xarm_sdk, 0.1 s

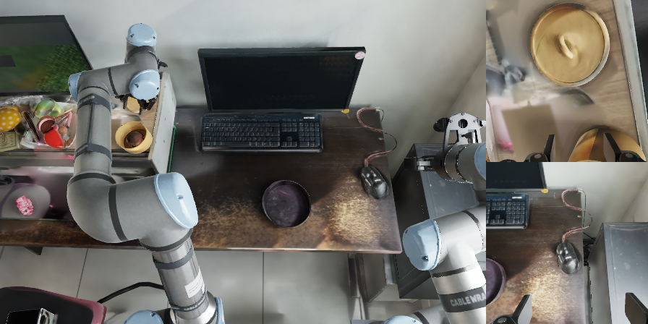R 373 -379 431, 49 1 -87, 1 -100 0, 88. L 667 440 271, -5 34 -94, -22 -92 -33, 50. Camera -115 5 1292, 49 6 -87, 3 -100 -5
right.set_servo_cartesian([373.2, -378.9, 430.8, 180.0, -29.2, 0.7])
right.set_gripper_position(850)
left.set_servo_cartesian([667.2, 440.2, 270.8, -160.8, 6.8, -10.8])
left.set_gripper_position(483)

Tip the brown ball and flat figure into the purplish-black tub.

left.set_servo_cartesian([583.7, 435.5, 326.7, -159.7, 31.0, -31.1])
left.set_gripper_position(482)
